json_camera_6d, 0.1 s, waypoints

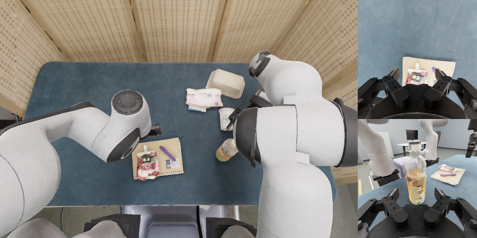R 236 69 778, -60 80 3, -77 -58 25, 84. L -141 73 748, -8 34 94, 97 -19 15, 85. Camera 857, 2 -38 -92
{"right": {"position": [0.236, 0.069, 0.778], "rotation": [-0.220, -0.128, -0.967, -0.771, -0.585, 0.253], "gripper": 0.084}, "left": {"position": [-0.141, 0.073, 0.748], "rotation": [-0.233, -0.920, 0.316, 0.970, -0.194, 0.149], "gripper": 0.085}}

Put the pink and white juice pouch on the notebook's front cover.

{"right": {"position": [0.236, 0.069, 0.778], "rotation": [-0.219, -0.126, -0.967, -0.768, -0.589, 0.251], "gripper": 0.085}, "left": {"position": [-0.141, 0.071, 0.747], "rotation": [-0.231, -0.922, 0.309, 0.970, -0.194, 0.146], "gripper": 0.085}}
